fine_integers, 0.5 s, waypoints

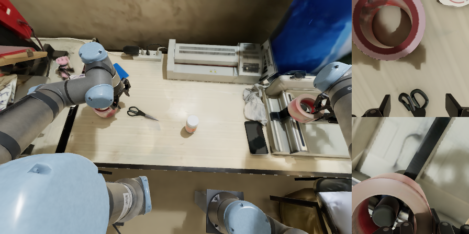R 394 -594 170, 1 0 -100, -85 -52 -1, 25. L 442 247 89, 0 0 -100, 92 -39 0, 74. Camera 101 -28 766, 38 2 -92, 7 -100 1
39358,-59378,16956,-27336,15367,-114,2475,44234,24734,8926,26214,17312,-33,7352

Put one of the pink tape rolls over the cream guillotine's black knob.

39326,-59392,16186,-27319,15363,-108,20,44242,24745,8938,26207,17322,-30,7427
